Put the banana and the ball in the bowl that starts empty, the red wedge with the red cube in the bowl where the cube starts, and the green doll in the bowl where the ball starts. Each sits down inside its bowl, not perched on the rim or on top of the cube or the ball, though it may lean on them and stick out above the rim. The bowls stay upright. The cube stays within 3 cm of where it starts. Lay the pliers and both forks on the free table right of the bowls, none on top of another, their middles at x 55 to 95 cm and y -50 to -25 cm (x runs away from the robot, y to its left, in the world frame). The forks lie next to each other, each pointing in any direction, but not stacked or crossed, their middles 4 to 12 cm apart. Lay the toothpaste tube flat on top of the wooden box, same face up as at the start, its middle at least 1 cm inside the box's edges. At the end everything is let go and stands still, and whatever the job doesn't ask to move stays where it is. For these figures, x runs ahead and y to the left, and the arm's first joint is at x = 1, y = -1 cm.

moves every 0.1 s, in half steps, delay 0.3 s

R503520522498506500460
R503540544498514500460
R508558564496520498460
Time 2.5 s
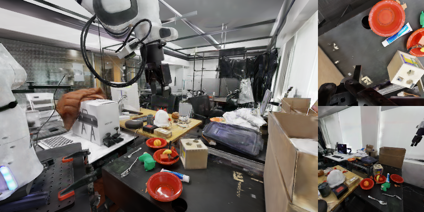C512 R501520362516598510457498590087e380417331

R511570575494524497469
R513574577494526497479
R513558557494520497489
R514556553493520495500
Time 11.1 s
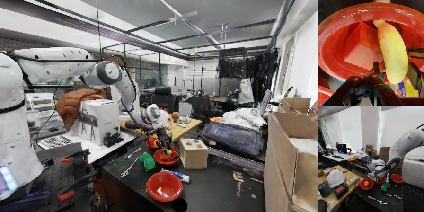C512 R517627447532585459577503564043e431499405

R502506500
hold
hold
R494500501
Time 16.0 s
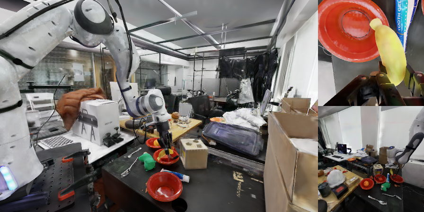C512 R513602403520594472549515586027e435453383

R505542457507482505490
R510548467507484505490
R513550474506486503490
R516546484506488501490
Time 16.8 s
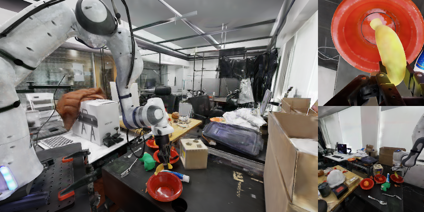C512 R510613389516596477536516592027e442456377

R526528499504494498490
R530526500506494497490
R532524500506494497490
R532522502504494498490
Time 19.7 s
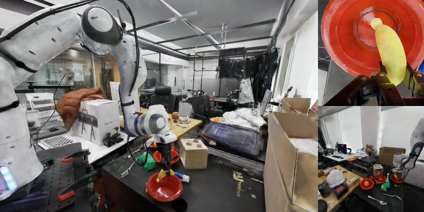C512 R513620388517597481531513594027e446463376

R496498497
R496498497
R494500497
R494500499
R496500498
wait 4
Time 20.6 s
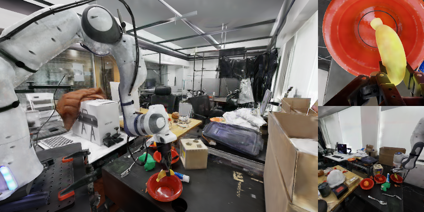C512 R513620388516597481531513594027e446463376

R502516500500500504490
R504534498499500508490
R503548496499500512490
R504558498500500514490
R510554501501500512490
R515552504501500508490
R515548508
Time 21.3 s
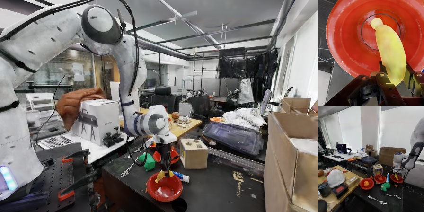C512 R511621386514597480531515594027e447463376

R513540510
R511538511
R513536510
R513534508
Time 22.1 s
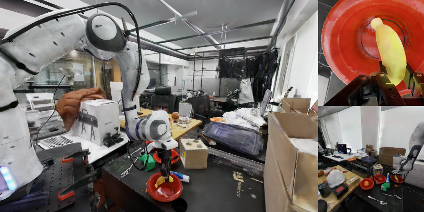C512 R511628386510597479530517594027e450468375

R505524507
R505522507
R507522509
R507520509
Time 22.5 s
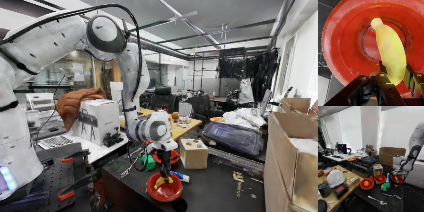C512 R510629385510597479530517594027e450469375

R507520509
R507520509
R507516507
R507510505
R506504501
R504500500
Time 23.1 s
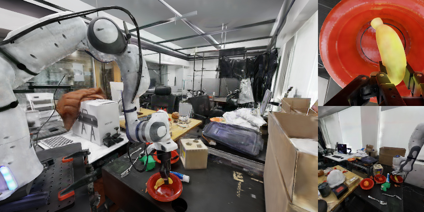C512 R510631386509597479530517594027e450471375

hold
hold
hold
R498498502
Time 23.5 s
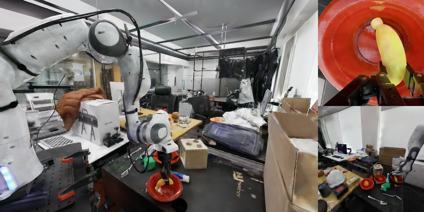C512 R511632386509597480530517594027e451472375

R498496502
hold
hold
hold
hold
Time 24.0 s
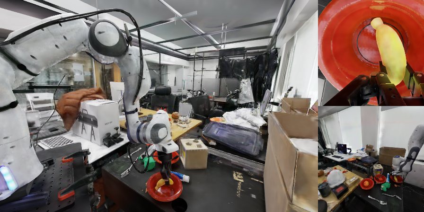C512 R511632386509598480530516594027e451472375

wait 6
R498498498500500500514
R498498498500500500513
R496498498500500500513
R496498498500500500506
R496498498
hold
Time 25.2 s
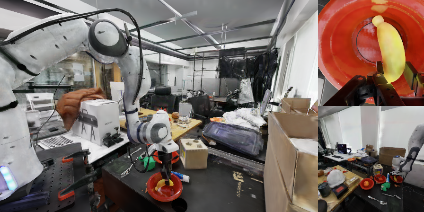C512 R512632387510598480530516594037e451472375

hold
hold
hold
hold
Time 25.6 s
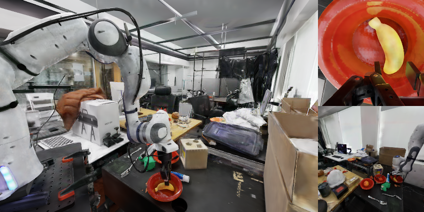C512 R511631386509598480530516594040e451472375

hold
R500480502
R497462506
R496438533498494498500
R493420555498488498500
R489426578496480497500
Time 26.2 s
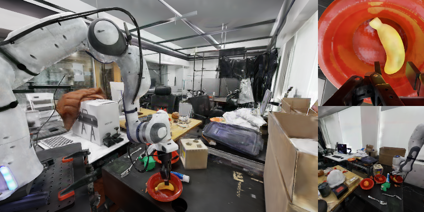C512 R511631387510598481530516594040e450471375

R486438586492478497500
R486454586490476497500
R489472560490480499500
R497480557488480497500
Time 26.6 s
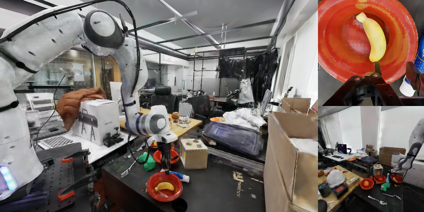C512 R512621396514598483525513596040e447465376

R505480560487476495500
R513478573487474493500
R517482560487478495500
R518482566487478493500
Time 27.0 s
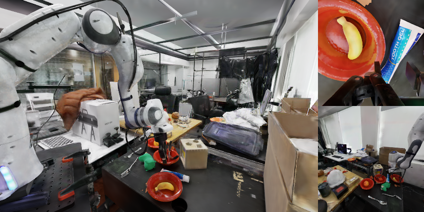C512 R509616408517597483514515598040e442461382

R521482572485476494500
R520482582485472492500
R518488568487478493500
R519494572487476492500
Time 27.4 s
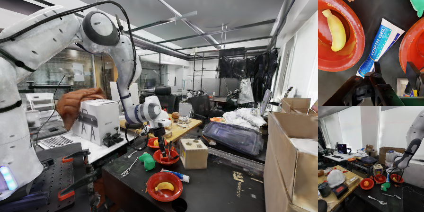C512 R509613419521596483503517599040e438461386

R521496576485474492500
R522498586485472492500
R523504572485478492500
R523506578485478492500
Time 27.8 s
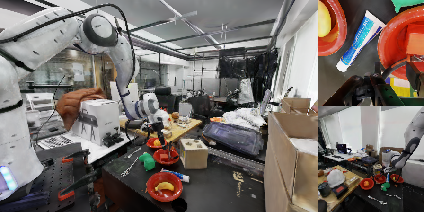C512 R509609430526595482492520598040e435461390

R526508583485478492500
R527508593485474492500
R525510578487480492500
R525512578487482492500
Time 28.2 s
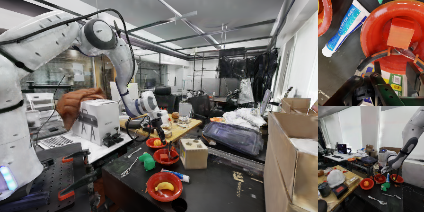C512 R509606441531593482480525595040e432463393

R527514573487482492500
R529514571487484492500
R528516565487486493500
R527518557489488493500
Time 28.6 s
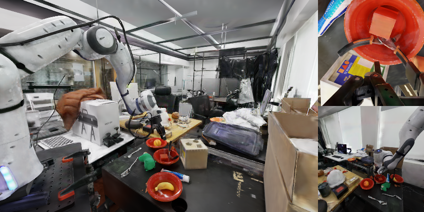C512 R510605452535592482471529591040e431467397

R526520549489490495500
R524520533491494495500
R523520527491496495500
R521520524493496495500
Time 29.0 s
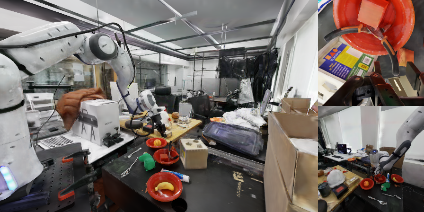C512 R511605461538591481465533588040e430472400

R519520524494496497500
R519522524494496497500
R519522522494498497500
R518524518494498497500
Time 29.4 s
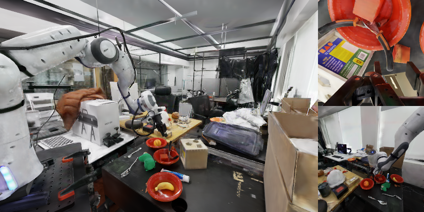C512 R512606464539590481463534586040e430475401

R518524514494498497500
R515522510494500497500
R515520508494500497500
R513516507494500497500
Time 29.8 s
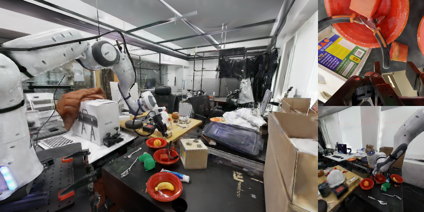C512 R513607466540590481461535585040e430478402

R513514507496500497500
R511514505
R511512505
R511510507
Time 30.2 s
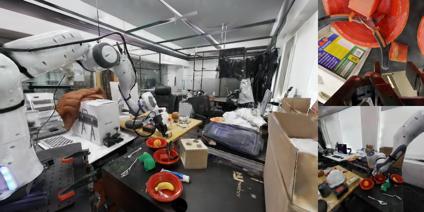C512 R514608467540589481461536585040e431479402

R511506511
R509500509
R507496507
R502496502
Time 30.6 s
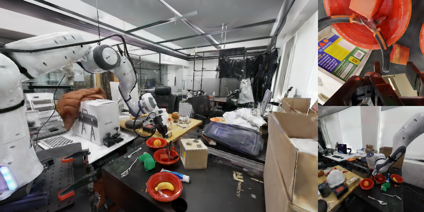C512 R514610466541589479461538584040e431481403

hold
hold
R498498496
R498500496
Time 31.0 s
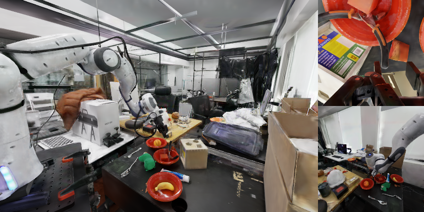C512 R515610468542588479461538584040e431483403

R498500496
R498500496
R498500496
R498498496
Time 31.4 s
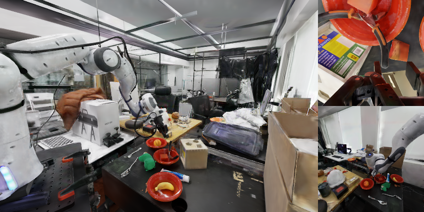C512 R515609468542588479461538584040e431483403

R498498498
R496498498
R496498498
R496498498
R498498496
R498498498
hold
R500496498
R500496498
R507510495
R515524492498502500500
R523540489
R527552489
R528552495
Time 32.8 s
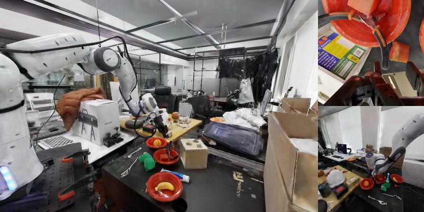C512 R515610467542588479462538584040e431483403

R529550505
R529544511
R528538515
R526534515
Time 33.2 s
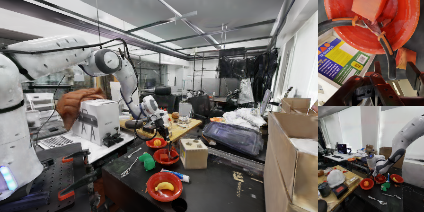C512 R517614463540589477463539584040e433485402

R526532515
R524528515
R524528515
R522526513
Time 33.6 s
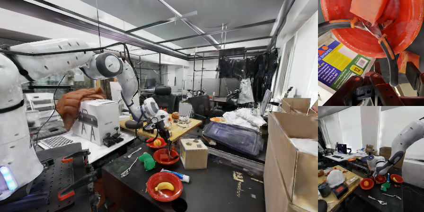C512 R518618462540588477463539585040e433489402

R522526513
R520524514
R520522514
R520520516
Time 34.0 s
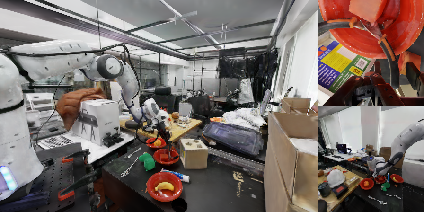C512 R519619462540588477464539585040e434491402

R518518516
R516518516
R516518514
R516518514
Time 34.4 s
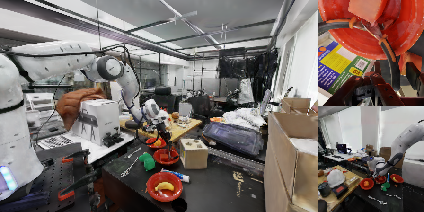C512 R520620462541588477464539585040e434492402

R516514514
R514506514
R512498515
R508492513
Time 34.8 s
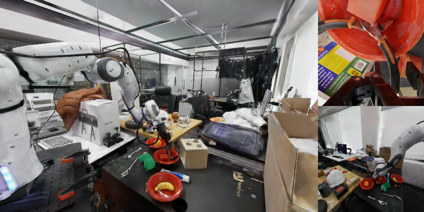C512 R520622462541588477463539584040e434494402

R505492509
R500494504
hold
R496500497
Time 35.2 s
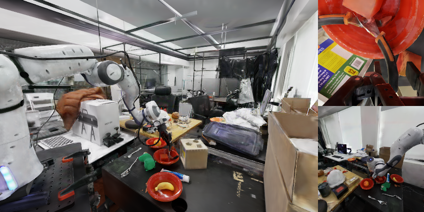C512 R522623464541588478462539584040e434497402

R496500497
R496500497
R496500497
R496500497
R496500497
R496500497
R496500497
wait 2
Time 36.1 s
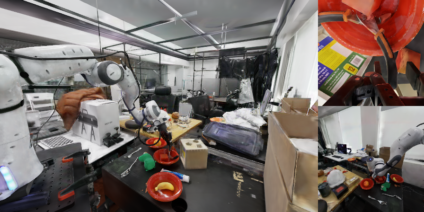C512 R522623464542588478462539584040e434497402

R500496500
R500494500
R500494500
R500494500
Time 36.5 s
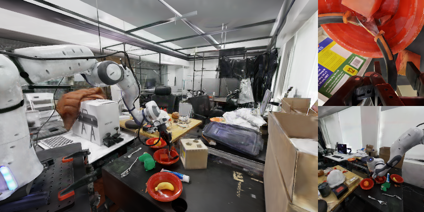C512 R522623464541588478462539584040e434497402

R500494500500502498460
R498496498500502498460
R498498498500502500464
R498498498498500500474
R500498498498500500483
R498500498498500500485
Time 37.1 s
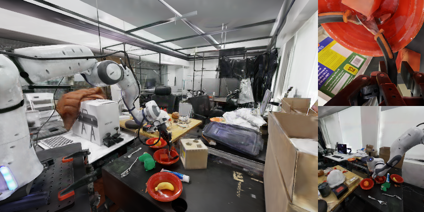C512 R522623464542588478463539584021e434497402

R498502498498500500485
R502480500498500500485
R506460499
R512422501
R518390502
R522358497492492503490
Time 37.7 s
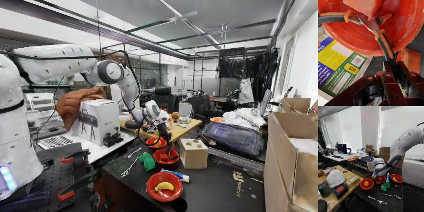C512 R522622464542588478463539584015e434495402

R521340491485484506490
R523338471477474509490
R523344455471466514490
R527372426468460516490
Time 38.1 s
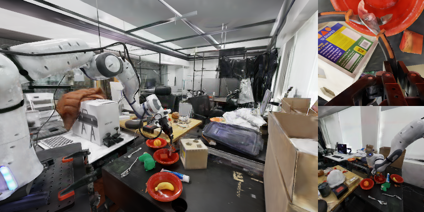C512 R525608466544587479462539584015e434487402

R535396403466458518490
R537436391468460516490
R537462391470462516490
R531480406473464513490
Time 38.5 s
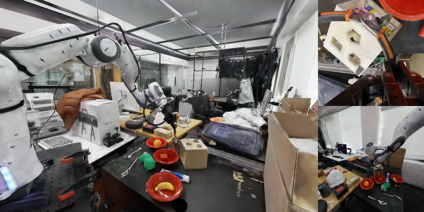C512 R531586461544586474449548571015e433473398

R530494416475464511490
R533500423477462511490
R533502436481466508490
R536508435479464511490
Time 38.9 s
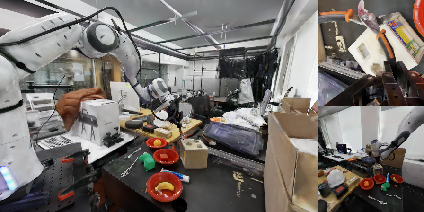C512 R536581444542585468435553554015e435465392

R540510431479462511490
R539510439481466508490
R543514436481464508490
R546518434479464509490
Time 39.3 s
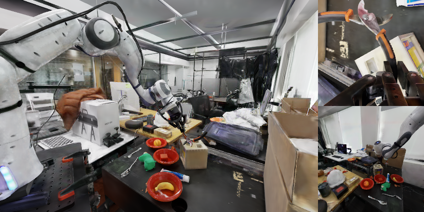C512 R539583432542584464425554538015e438463388

R543516442481466508490
R545524442479466509490
R549532440477464509490
R548532450481466508490
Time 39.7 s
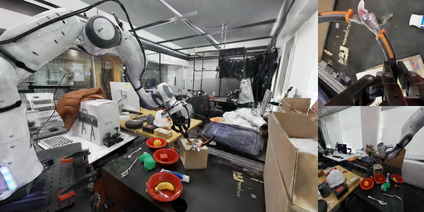C512 R543587420542582461417552521015e440463385

R550540446479464509490
R554544443479464511490
R550540450481466508490
R552542447481466510490
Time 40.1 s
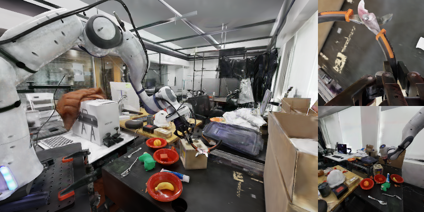C512 R546591410542581458412548504015e443465383

R556546445479464511490
R555542451481466508490
R559546451481468508490
R559546457481468508490
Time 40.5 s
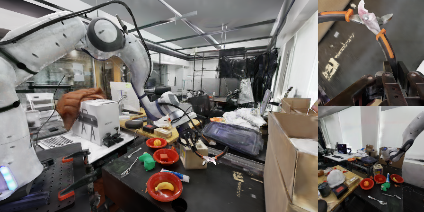C512 R549597399542579455410541487015e446468381

R558540467483472506490
R559536475487474506490
R556532481488476503490
R555526489490478501490
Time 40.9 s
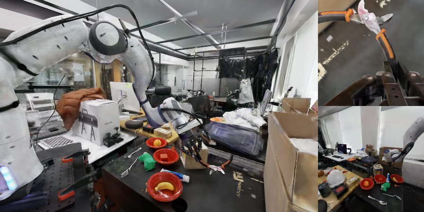C512 R551603389542577452409532472015e449472379

R553524492492480501490
R550522496494482501490
R548518498496484498490
R548516500496486498490
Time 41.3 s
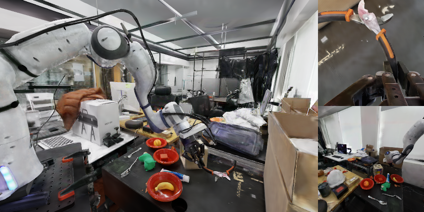C512 R553608384542576451411525463015e451476377

R546516500496486498490
R545514503498488498490
R545514503498488496490
R543512503498488496490
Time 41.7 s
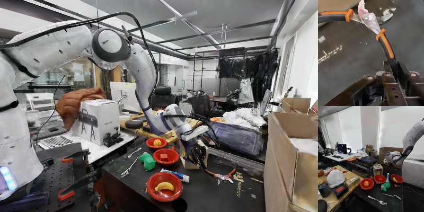C512 R554610381542576450412522459015e452478377

R543512505498488496490
R541510507500490496490
R541508509502490496490
R540506511502492496490
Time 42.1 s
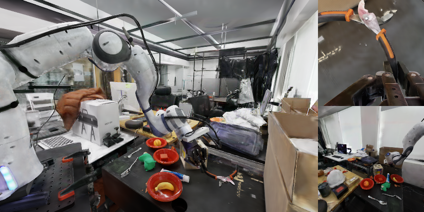C512 R555611380543575449412521457015e452479377

R540506511502492496490
R540506511502492496490
R538506512500492496490
R535504510502492496490
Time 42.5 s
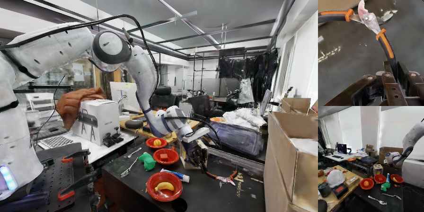C512 R555611380543575450412521457015e452480377

R529502511502494498490
R522498512
R511494511
R503494510
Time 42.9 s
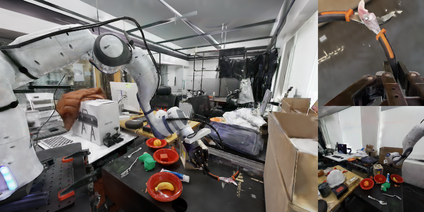C512 R558612380545574450414521454015e453482376

R497496504
R494498501
R494498497
R495498495
